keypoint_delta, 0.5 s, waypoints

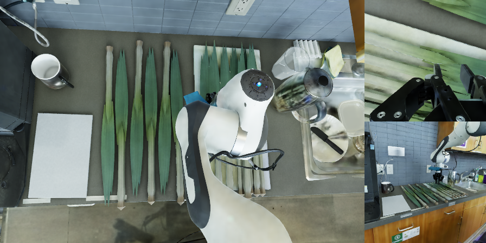R 200 776 150, -1 100 -2, -28 1 96, 32. Camera 998, 14 97 18, 99 -14 0

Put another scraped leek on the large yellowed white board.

R453514485535501522468499489
